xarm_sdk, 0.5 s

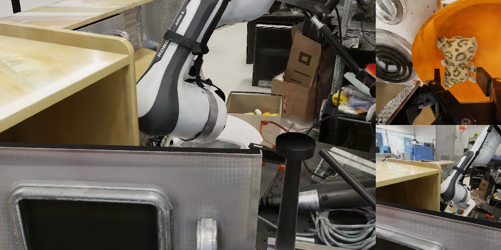R 582 47 56, 24 37 -90, -97 6 -24, 52. Camera 90 635 626, 43 -79 -44, -88 -48 0
arm.set_servo_cartesian([582.0, 47.2, 55.7, -165.2, 21.8, -87.8])
arm.set_gripper_position(500)

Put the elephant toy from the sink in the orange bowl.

arm.set_servo_cartesian([557.0, -15.7, 131.4, -168.1, 21.2, -96.7])
arm.set_gripper_position(497)
